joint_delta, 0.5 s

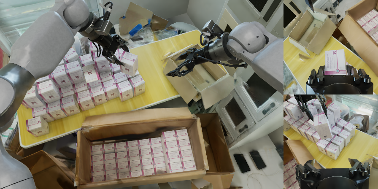R joints -123 -42 84 82 85 -34 -41, 597 -132 293, 24 59 -77, 84 -52 -13, 88. L joints 136 70 -95 -46 -47 -13 73, 660 45 270, 2 -48 -87, -86 44 -26, 53. Camera 119 8 997, 46 -2 -89, -5 -100 0

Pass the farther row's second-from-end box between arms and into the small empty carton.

R515292452407568494526500 L500500500500500500500485
